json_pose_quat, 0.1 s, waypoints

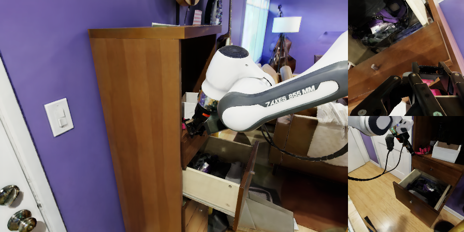R 635 -123 20, 39 -22 -89, 50 87 0, 33. Camera 334 440 388, 52 -74 -42, -82 -57 -2
{"arm": {"position": [0.635, -0.123, 0.020], "rotation": [0.224, 0.250, 0.940, -0.058], "gripper": 0.033}}

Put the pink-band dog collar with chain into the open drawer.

{"arm": {"position": [0.595, -0.149, 0.080], "rotation": [0.215, 0.248, 0.943, -0.056], "gripper": 0.000}}
